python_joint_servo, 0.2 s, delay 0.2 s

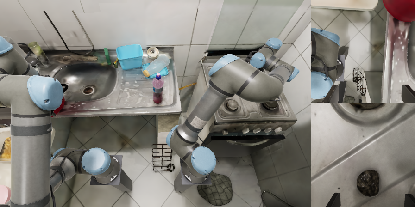R joints 42 -57 80 -112 -91 -106, 562 -674 57, 0 0 -100, 85 -52 0, 88. L joints 86 -132 97 -58 -91 -99, 160 369 400, 7 0 -100, 99 8 7, 88. Camera -196 -25 981, 53 0 -85, 0 -100 0
right.servo_j([0.741, -0.998, 1.393, -1.962, -1.592, -1.858])
right.gripper.move(0.088)
left.servo_j([1.497, -2.306, 1.687, -1.010, -1.588, -1.730])
left.gripper.move(0.088)

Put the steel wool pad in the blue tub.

right.servo_j([0.750, -0.986, 1.406, -1.984, -1.595, -1.865])
left.gripper.move(0.087)
